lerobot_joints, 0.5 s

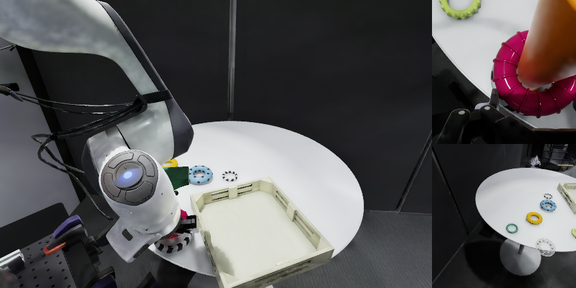R joints -7 12 -18 -153 78 148 33, 367 -124 61, 31 36 -88, 76 -65 1, 82. Camera 185 -484 536, 60 63 -49, 72 -69 0
{"j1.pos": -7.4, "j2.pos": 11.9, "j3.pos": -17.8, "j4.pos": -153.4, "j5.pos": 77.6, "j6.pos": 147.7, "j7.pos": 33.2, "grip.pos": 94}

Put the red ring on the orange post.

{"j1.pos": -7.5, "j2.pos": 16.1, "j3.pos": -17.1, "j4.pos": -151.8, "j5.pos": 81.9, "j6.pos": 147.1, "j7.pos": 29.0, "grip.pos": 75}
